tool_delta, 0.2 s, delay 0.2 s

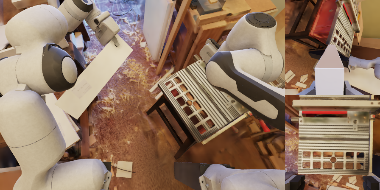R 288 586 318, 1 100 -1, 52 -1 -86, 77. L -134 669 533, 60 56 -57, 48 -82 -30, 15. Camera 852, 0 93 37, 100 0 0

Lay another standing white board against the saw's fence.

R500500500500500500501 L587532574465532486485
